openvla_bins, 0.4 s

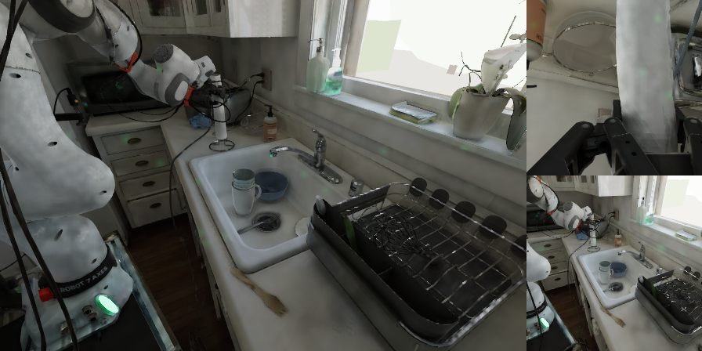R -202 -355 1034, 31 6 95, -93 -20 32, 44. Camera 501, 0 -84 -54

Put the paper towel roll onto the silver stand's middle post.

128 138 135 128 128 128 126
